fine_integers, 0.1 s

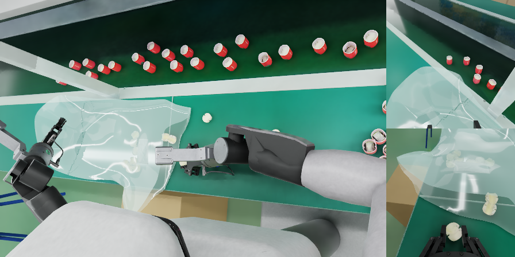R 204 302 29, -9 82 -57, 99 10 -1, 24. L 263 667 205, 51 57 -64, 75 -67 0, 70. Camera 155 -208 866, 15 50 -85, 9 -87 -49
20408,30176,2919,-15449,-17054,-8016,2398,26252,66652,20475,-23459,-10490,-10967,7040

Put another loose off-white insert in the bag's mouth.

19505,33108,2182,-15231,-17101,-8086,1360,26254,66656,20478,-23456,-10489,-10958,7040
